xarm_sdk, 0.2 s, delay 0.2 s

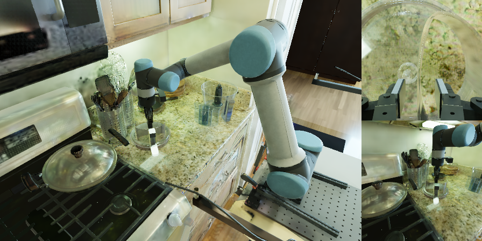R 620 166 110, -1 0 -100, -80 60 1, 30. Camera -47 757 755, 51 -63 -59, -78 -63 0
arm.set_servo_cartesian([620.2, 165.6, 109.9, 179.7, -0.3, -126.7])
arm.set_gripper_position(301)

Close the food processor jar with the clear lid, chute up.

arm.set_servo_cartesian([619.9, 165.1, 106.8, 179.6, -0.3, -126.8])
